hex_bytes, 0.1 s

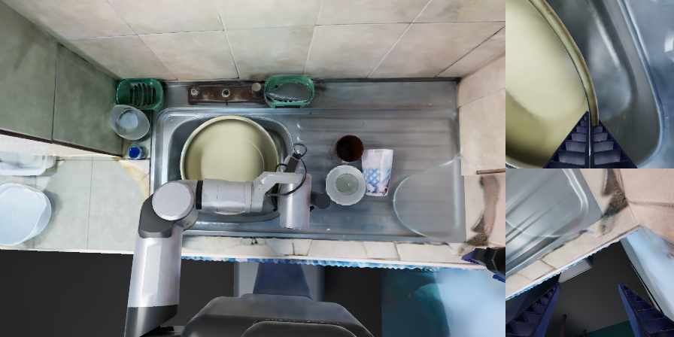R 495 740 -187, -6 99 -11, 85 0 -52, 80. L -25 908 3, -22 97 12, 83 25 -49, 4. Camera 896, -8 99 8, 100 8 0

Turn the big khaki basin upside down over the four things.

80080080080080080037F7E47F77887F87F57FAFFF
